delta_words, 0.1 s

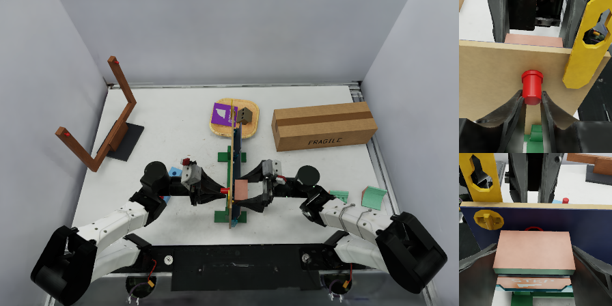R 17 771 323, -100 -2 3, 3 0 100, 64. L -39 774 323, 100 4 0, 1 -7 -100, 16. Camera 959, -2 86 51, 100 2 0

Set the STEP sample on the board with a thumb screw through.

R left 5 near 3 ccw 1 close 41 L right 1 down 3 away 4 tipaway 27 close 16
